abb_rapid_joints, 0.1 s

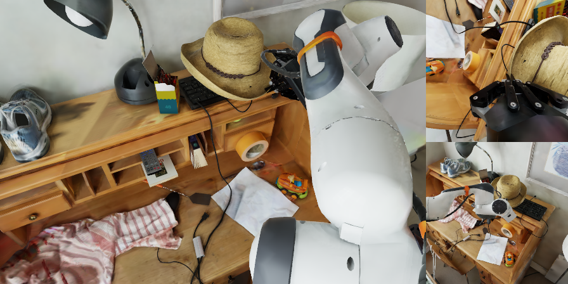R joints -20 20 -15 -79 49 112 6, 706 -279 481, 59 36 -72, 59 42 69, 5. Camera 117 89 993, 64 -21 -74, -32 -95 -1
MoveAbsJ [-20.3,20.5,-15.4,-78.8,49.1,112.4,6.3], vmax, fine, tool0;
g_MoveTo 5.3;

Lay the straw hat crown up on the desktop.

MoveAbsJ [-20.1,10.4,-17.0,-90.2,46.0,112.3,5.6], vmax, fine, tool0;
g_MoveTo 0.0;
